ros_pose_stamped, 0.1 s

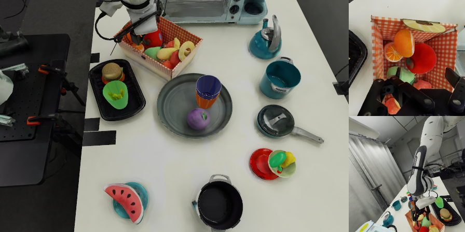R 528 178 103, 6 38 -92, 62 71 33, 88. Camera 559 -465 692, 4 45 -89, 100 -9 0
pose: {position: {x: 0.5283, y: 0.1784, z: 0.1033}, orientation: {x: -0.331, y: -0.923, z: -0.194, w: 0.037}}
gripper: {position: 0.0882}

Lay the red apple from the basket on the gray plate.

pose: {position: {x: 0.5321, y: 0.1800, z: 0.1012}, orientation: {x: -0.332, y: -0.921, z: -0.199, w: 0.036}}
gripper: {position: 0.0884}
